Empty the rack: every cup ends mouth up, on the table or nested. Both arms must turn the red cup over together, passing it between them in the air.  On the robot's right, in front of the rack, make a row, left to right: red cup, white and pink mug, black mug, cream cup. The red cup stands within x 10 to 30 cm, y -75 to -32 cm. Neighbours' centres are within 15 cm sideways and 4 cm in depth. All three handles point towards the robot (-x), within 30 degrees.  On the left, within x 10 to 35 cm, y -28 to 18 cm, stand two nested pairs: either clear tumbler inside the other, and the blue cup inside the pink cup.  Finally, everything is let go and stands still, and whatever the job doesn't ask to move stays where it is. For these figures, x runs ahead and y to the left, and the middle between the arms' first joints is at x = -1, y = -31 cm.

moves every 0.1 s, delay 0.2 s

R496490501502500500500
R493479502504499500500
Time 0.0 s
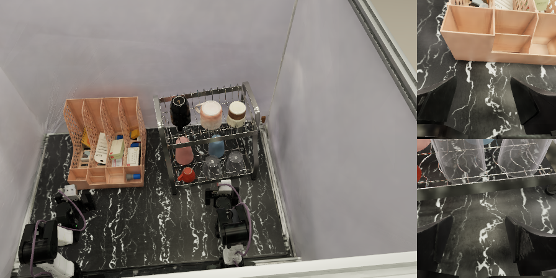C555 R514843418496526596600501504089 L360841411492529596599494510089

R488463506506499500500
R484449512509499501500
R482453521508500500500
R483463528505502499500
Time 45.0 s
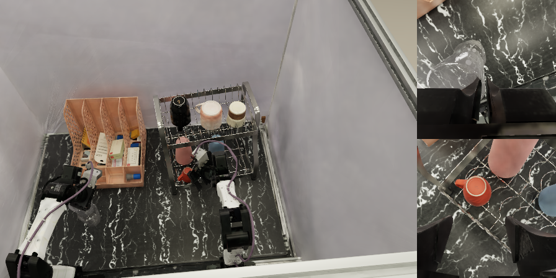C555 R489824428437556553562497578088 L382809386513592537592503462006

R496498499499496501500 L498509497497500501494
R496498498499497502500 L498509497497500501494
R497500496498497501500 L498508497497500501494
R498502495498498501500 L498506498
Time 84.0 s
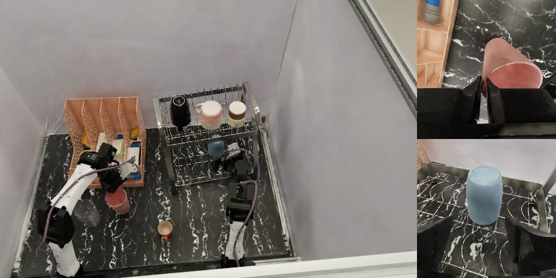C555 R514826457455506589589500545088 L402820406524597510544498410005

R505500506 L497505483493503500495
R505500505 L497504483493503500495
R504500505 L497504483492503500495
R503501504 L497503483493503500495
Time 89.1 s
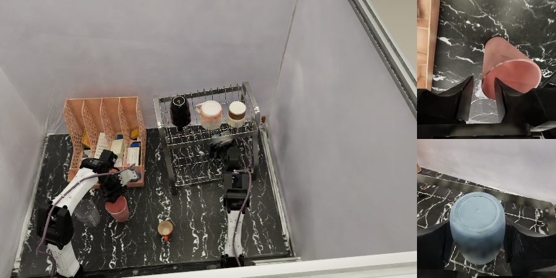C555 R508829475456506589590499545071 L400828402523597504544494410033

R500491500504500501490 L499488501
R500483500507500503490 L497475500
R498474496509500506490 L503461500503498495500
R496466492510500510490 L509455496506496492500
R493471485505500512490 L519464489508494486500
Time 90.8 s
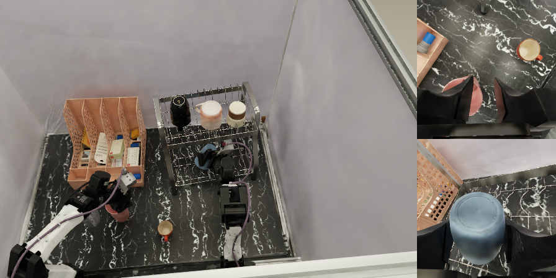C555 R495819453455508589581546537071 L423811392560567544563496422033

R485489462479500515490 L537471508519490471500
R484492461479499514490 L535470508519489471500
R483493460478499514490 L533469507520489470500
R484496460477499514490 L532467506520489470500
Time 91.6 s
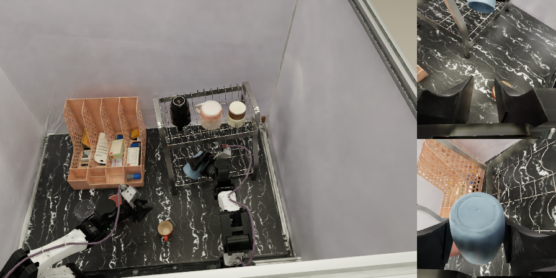C555 R485809435449524583563576516071 L442808387572524565569486429033

R478495463477498513490 L523465501518488469500
R475491463477499514490 L519464499516489470500
R473487464478499514490 L514464498515489471500
R480485474484499511490 L506466500512491476500
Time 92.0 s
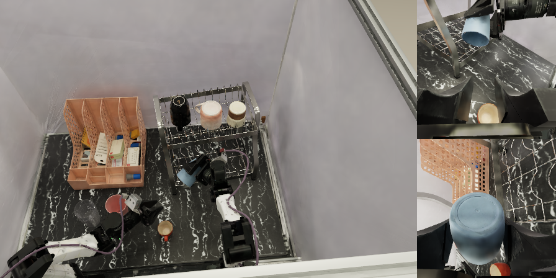C555 R479810426445535576554584500071 L452805385570500571570480431033

R482484477486500511490 L501472501509493480500
R485486481487500509490 L498478502507494485500
R483486479488500509490 L499484501505496488500
R484485482490499508490 L502491500503498492500
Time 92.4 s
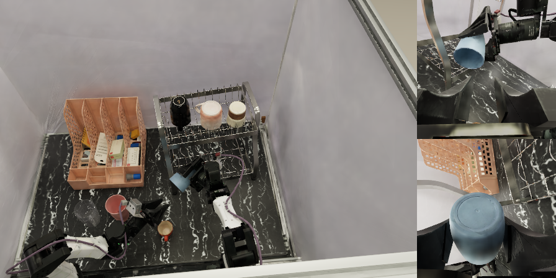C555 R473808418440542569544588484071 L456799385563481575570474434033

R488484485492500507490 L502493501503499494500
R491485488494500506490 L503494502502499495500
R491486488495500505490 L504495502502499496500
R491486488496499505490 L505495502502499496500
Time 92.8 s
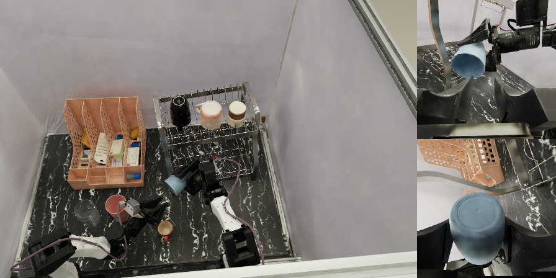C555 R468807414438546563539589474071 L456797386560476576571471435033

R492485489497499505490 L505493502502500496500
R493485490498500505490 L506491502503500496500
R494485491498500504490 L506489502503500496500
R495485492500499503490 L506489502503500496500
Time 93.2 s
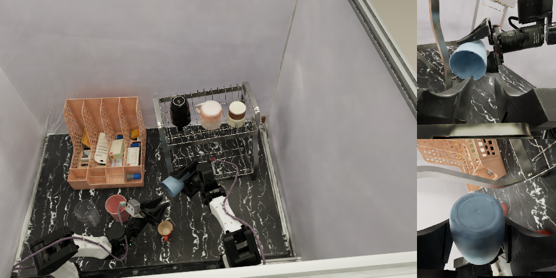C555 R466806412436548561535588468071 L456799386559477577571471436033

R497486494 L505490502503500496500
R499487496 L505490501503500496500
R499488496 L505491501503500496500
R499487496502499502490 L504491501502500497500
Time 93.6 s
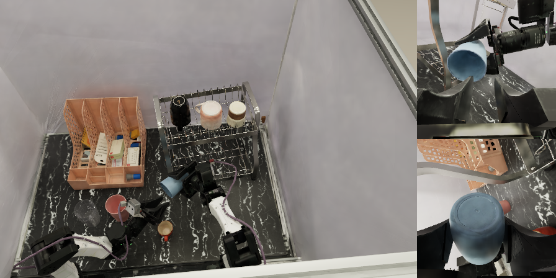C555 R464805411435548559534588466071 L457798386559476577571471436033

R499488497502499502490 L502493500502500497500
R499492498 L500495500
R499497498 L500498500
R499502498
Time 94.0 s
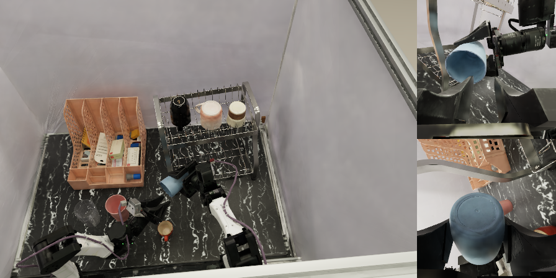C555 R465803410435546560533589467071 L458796387558473576570469435033

R499502499 L500502500
R499502499 L500502500
R499502499 L500502500
R499502499 L500502500
L500502500
L500502500
L500502500
L500502500
L500502500
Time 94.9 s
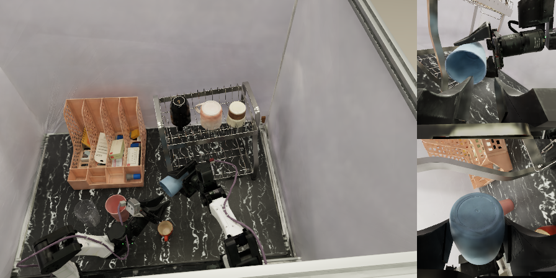C555 R464802410434546560532589468071 L458796387558471576570469435033

L506502505
L511501510501501500500
L515501514
L514501514
L511498511
L508496510
L505497508
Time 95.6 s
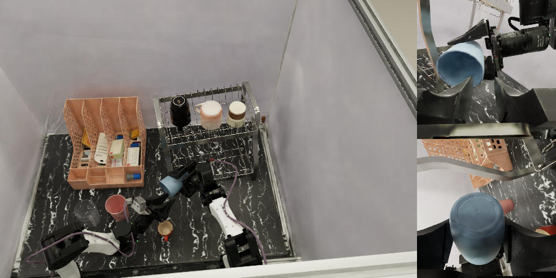C555 R464802410434546560532589468071 L463797389559472576570469435033

L505499508
L505499508
L506499509
L506500510
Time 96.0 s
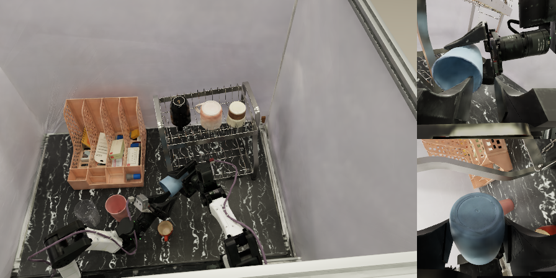C555 R464802410434546560532589468071 L465796391559471576569469435033

L504502508
L502502506
L501503504
L500502503
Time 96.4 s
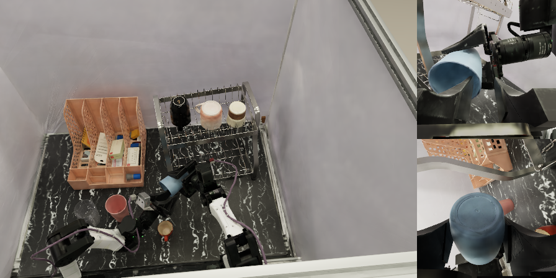C555 R464802410434546560532589468071 L467795393558470576569469435033

L500502503
L500502503
L500501503
L501501502
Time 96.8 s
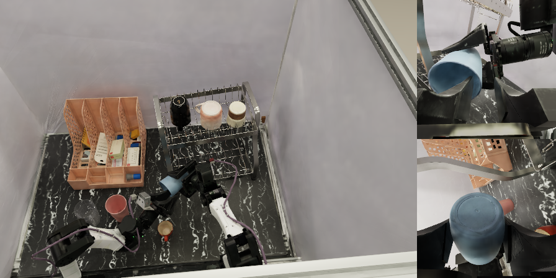C555 R464802410434546560532589468071 L467796393559470575569470434033

hold
hold
hold
L499500500499500499466
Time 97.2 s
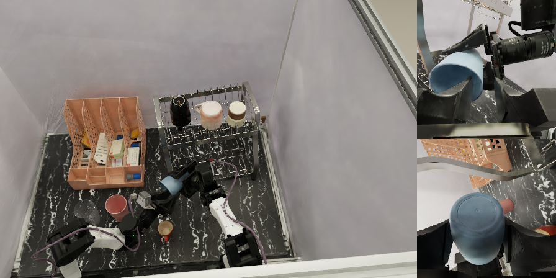C555 R464802410434546560532589467071 L467796394559471575569470434033

L499500500500500499466
L499500500500500500478
R501498501 L500499499500500499495
R501497501 L500498499500500499495
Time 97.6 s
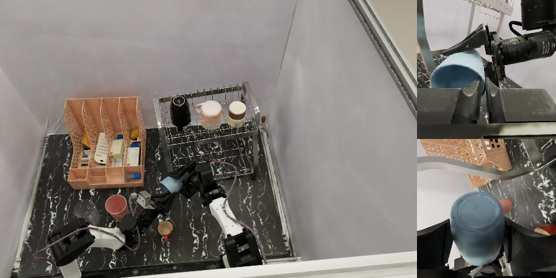C555 R464803409434546559532589467071 L467796394559471575569470434005

R501497501 L500498499500500499495
R501497501
R501498501
R501497501
R500497501
R500498501
R500498501
R500498501
R500498501
R500498501
R500498501
R500498501
R500498501
R500498500
R500498500501500500518
R500497500501500500518
R500497500501500500517
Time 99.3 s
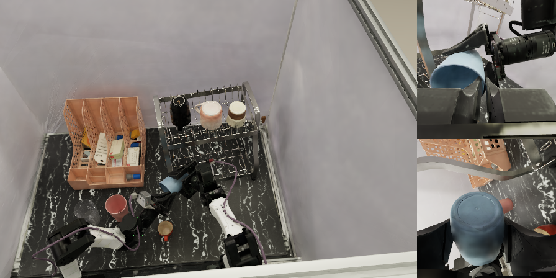C555 R464803409434546559532588467071 L467796394559471575569470434005

hold
R507498493 L498499497
R512495489 L496499496
R522489485500500496500 L491499495500500503495
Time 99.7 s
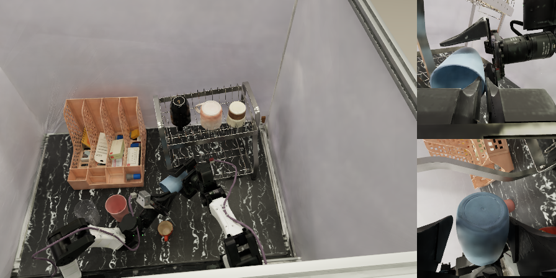C555 R464801410434544560532590469088 L467796394559472576569468435005

R529486482500500493500 L485499494498499505495
R533482489503500487500 L478502497493499511495
R532480496506500482500 L474503500489499515495
R530482502507499477500 L471506503486499518495
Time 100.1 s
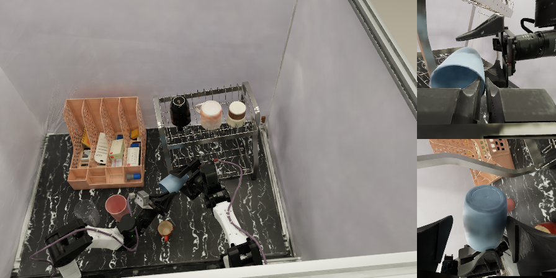C555 R469796407436543564533590472088 L465795393559472576569468435005

R530489505506500474500 L470515504483499520495
R529489508505501472500 L474525501481501523495
R528489512505502471500 L476529500479501524495
R527489515505503470500 L478524500479502524495
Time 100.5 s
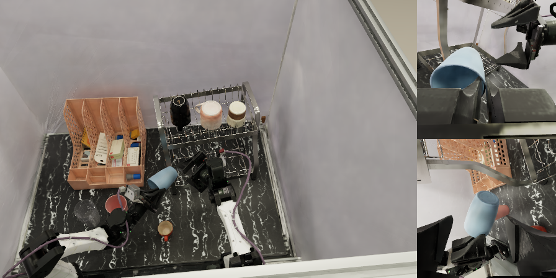C555 R477783409443543570546587484088 L455790395558484580574469440005

R528489517505504469500 L477518500479502523495
R528488517505505469500 L475515499478502523495
R527486518506504469500 L473516497478502523495
R528487518506504469500 L471517494477502523495
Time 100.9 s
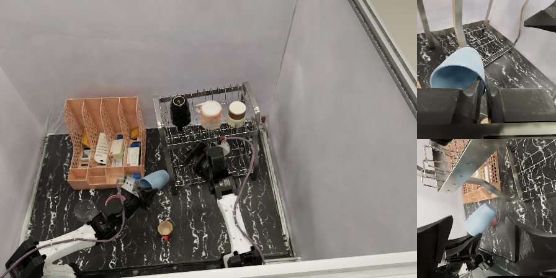C555 R482772414455545577565576493088 L448793396557509581580473447005

R527487518505504469500 L469518492477502523495
R526485517505504469500 L467519490478502522495
R525483516505504468500 L465520489479502521495
R525484517505504469500 L465522489479503523495
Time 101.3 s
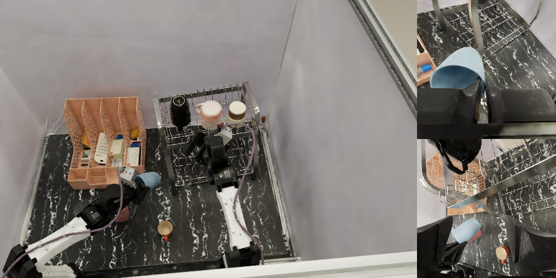C555 R489760420470544585581559498088 L440793398553534578585478452005

R525485518505504469500 L466522490477503524495
R523492521503504471500 L469516491476503524495
R520498524502504473500 L470512490475503524495
R516504526500503476500 L470508486474503524495
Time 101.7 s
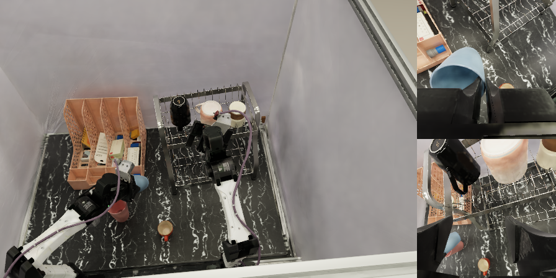C555 R495749426483538591592538502088 L431793398544555571589483458005

R514508528500502478500 L469505483473503524495
R513508529500502480500 L467504477472503524495
R513508530500502481500 L464504473471503524495
R513506532501502483500 L463510468472503523495
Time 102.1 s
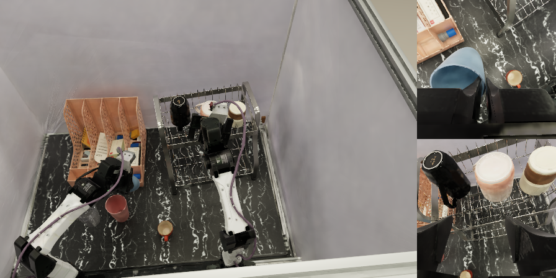C555 R499745433491536593598520501088 L425790399533574559592491461005

R511506531501502485500 L464514467473503521495
R511507528501502487500 L467517467476503519495
R511507521500502490500 L474514473481504515495
R510506516500502493500 L481515479486504511495
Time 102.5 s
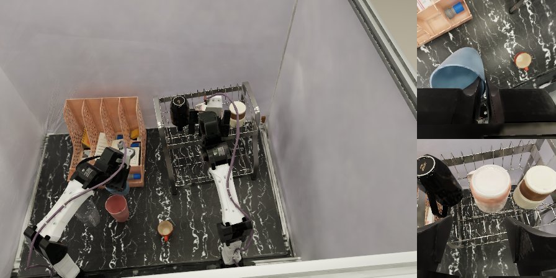C555 R499746441495534594600507503088 L419789396520588543593498463005

R508505512499502495500 L486515484490504507495
R507505511499502496500 L489516488493503506495
R507507512499502497500 L490518489493503505495
R507511512498502497500 L491518490494503505495
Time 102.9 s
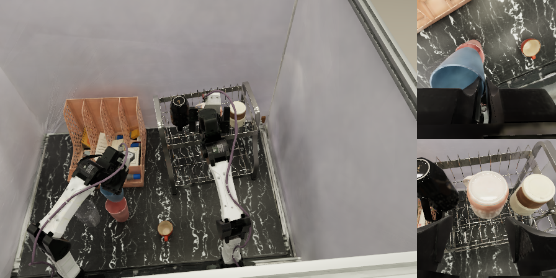C555 R500745444497533594600502503088 L415791392514593535593500462005

R507512512497503497500 L493514492496503503495
R506513512497502497500 L493511493497503503495
R505514511497502497500 L493507493498503502495
R506512509497502497500 L493503492498503502495
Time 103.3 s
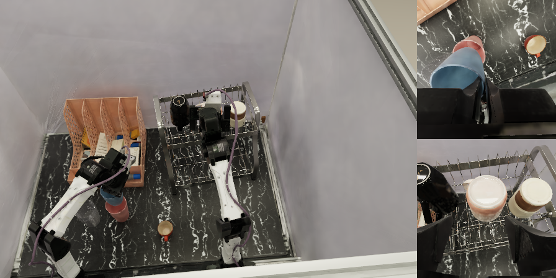C555 R501745445497532595600502502088 L415796391511594531593501462005

R506510507497502497500 L493502492498503502495
R506512507497502497500 L492501491498503502495
R506511507497502497500 L492501491498503502495
R505511506497502497500 L492501491498503502495
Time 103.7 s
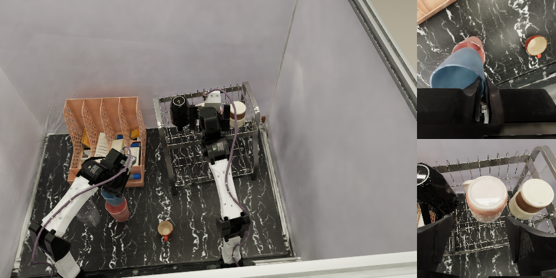C555 R501745446497532595600502502088 L415797392511594531593501462005

R504509505497501498500 L493501492498503502495
R502506502 L495501494498502502495
R501502499 L496502495498501502495
R500499497 L497503496
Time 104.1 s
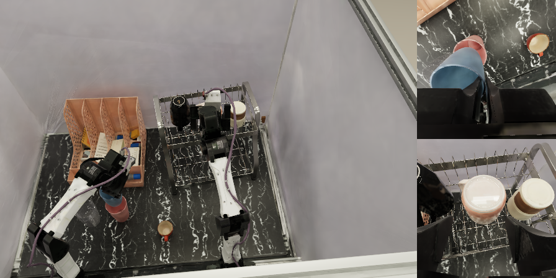C555 R502748448499534594600500501088 L414797391511594531592502461005

R500499497 L498502496
R500498497 L499501498
R500498497
R499497498
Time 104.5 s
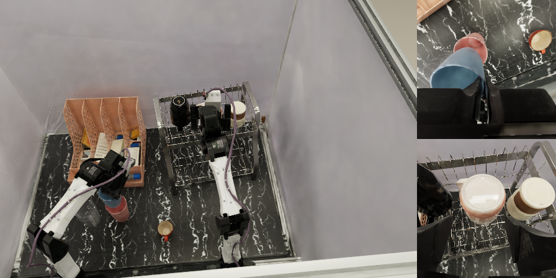C555 R502749448500535594600499501088 L413797390510595529591503460005

R499498498
R499498499
hold
hold
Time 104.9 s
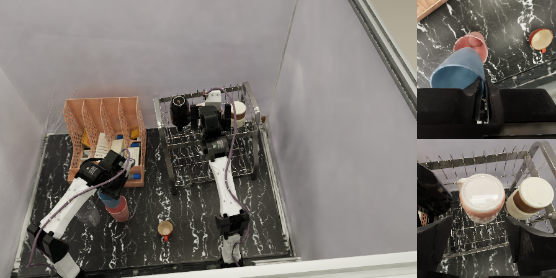C555 R502748448500535594600499501088 L413797389510595529591503460005

R500501501 L503500504501499497495
R501503503500501501500 L504501508501498495495
R501506507 L504502508501498495495
R502508510 L504503508501498496495
R502510515 L504510506501499497495
R502512520 L505515505
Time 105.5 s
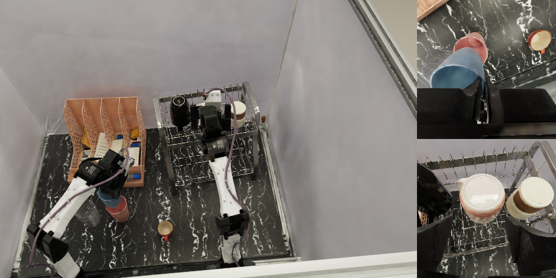C555 R503748448500535594600499501088 L412797390511595529592501461005

R500515525 L504522505
R498517527 L504523506503499497495
R497513527 L505524507504499497495
R497507525 L506525509505499496495
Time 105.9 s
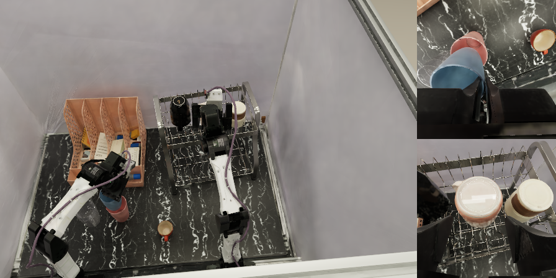C555 R504750451501536593600499499088 L412803390510596526592501461005

R498501523503499501500 L506525509505499496495
R498501521503499501500 L506523509505499497495
R498501517 L506517508504499497495
R499502516 L505512508504499497495
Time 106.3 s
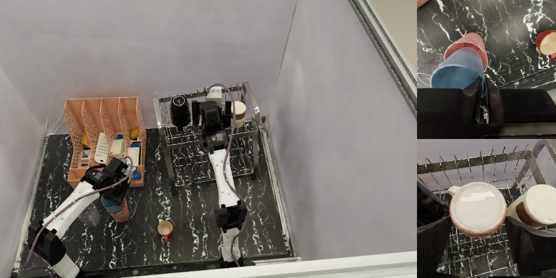C555 R504754457501537593600499499088 L412813389510596526592501461005

R499502514 L505510507504499497495
R499502514 L504510505503499497495
R499503513 L503509504503499498495
R499502512 L503508504503499498495
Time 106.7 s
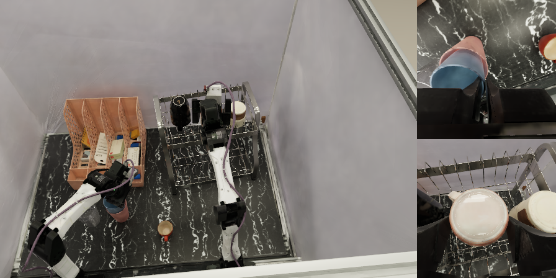C555 R503754460501537593600499499088 L412818390511596527592501461005

R499502512 L503507503502499498495
R499501512 L502507503
R499502511 L502507502
R499502510 L502505502
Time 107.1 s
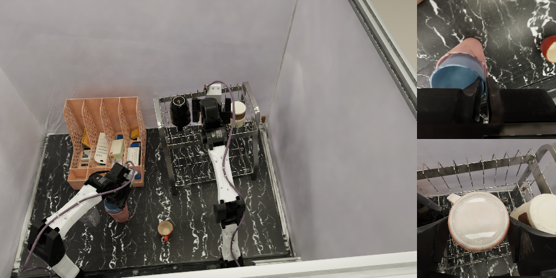C555 R504755461501537593600499499088 L412821390511596527592501461005

R499502509 L502502502
R499501508 L502500503
R499501508 L502499503
R499501507 L502499503
